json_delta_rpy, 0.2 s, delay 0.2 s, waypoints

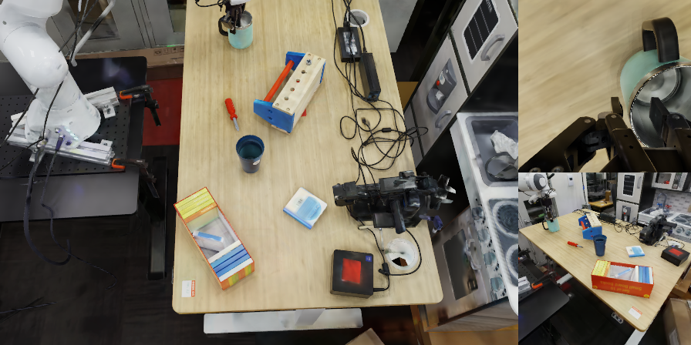R 498 363 105, -1 0 -100, 50 86 0, 34. Camera 508 -780 1244, 3 45 -89, 100 -6 0

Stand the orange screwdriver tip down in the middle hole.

{"arm": {"position": {"x": -0.9, "y": -4.0, "z": 37.8}, "rotation": {"roll": -1.9, "pitch": 2.3, "yaw": 6.8}, "grip": 0.52}}
